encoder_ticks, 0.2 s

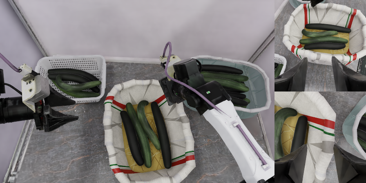R joints 25 106 110 -55 5 -4, 421 -123 247, 60 20 -77, 43 -89 11, 49. L joints 6 88 119 -89 68 56, 280 191 414, 30 -90 -31, -95 -32 2, 44. Camera 70 20 888, 49 -1 -87, 0 -100 1
2333,3251,3300,1423,2108,1997,49,2121,3054,3398,1034,2821,2691,44

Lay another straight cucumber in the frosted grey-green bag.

2385,3221,3258,1406,2119,2105,49,2121,3054,3398,1034,2821,2691,44
